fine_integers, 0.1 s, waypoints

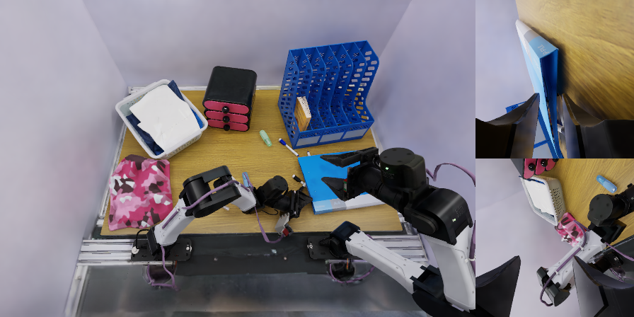R 133 -192 366, 73 37 -57, -56 -15 -81, 60. L 163 -219 30, -18 -90 -39, 4 39 -92, 26. Camera -170 42 962, 49 0 -87, -1 -100 0
13348,-19209,36574,-18298,12804,-5475,5995,16305,-21868,3003,-1975,-25099,16587,2625

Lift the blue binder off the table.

13283,-19133,36550,-18292,12803,-5481,6014,15821,-23702,4043,-2185,-24884,16915,2630
